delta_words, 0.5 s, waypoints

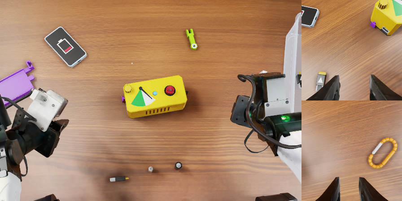R 248 826 252, -4 89 45, 96 16 -23, 20. L -202 753 201, 34 76 55, 85 0 -53, 30. Camera 906, 1 95 31, 100 -1 0

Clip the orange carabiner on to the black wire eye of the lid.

R right 43 down 9 near 3 tipnear 8 cw 25 tipright 6 close 1 L right 0 close 1
